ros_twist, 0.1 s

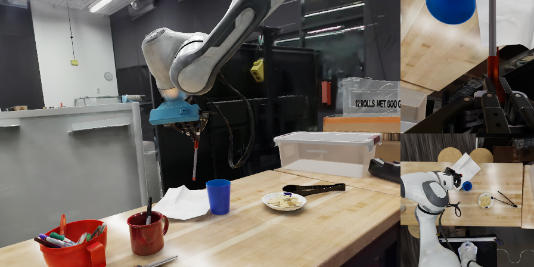R 630 13 250, 28 -53 -80, 86 51 -4, 10. Camera -32 532 350, 77 -63 -11, -64 -77 -7

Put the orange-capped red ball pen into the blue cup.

twist: {linear: {x: -0.039, y: -0.142, z: 0.001}, angular: {x: -0.15, y: -0.13, z: -0.11}}
gripper: {position: 0.000}
